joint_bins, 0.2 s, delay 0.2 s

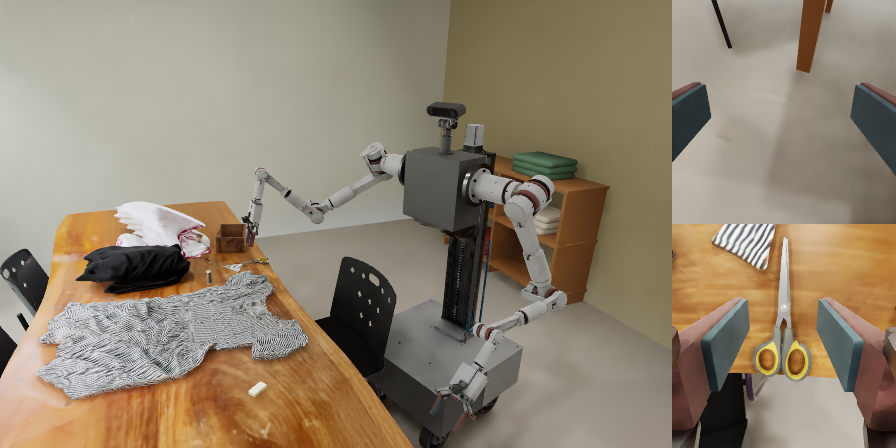R joints 145 -62 -81 -74 12 119 -6, 637 -589 97, 22 -6 -97, -24 -97 1, 42. L joints -66 -79 96 -110 5 36 -18, 554 477 -165, 76 1 -65, 2 -100 1, 78. Torso joints 465. Base. Camera 1443 1112 858, -57 -75 -34, -80 61 0

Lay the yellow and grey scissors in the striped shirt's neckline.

123 127 129 131 128 121 128 141 128 128 128 128 128 128 128 255 128 128 128 128
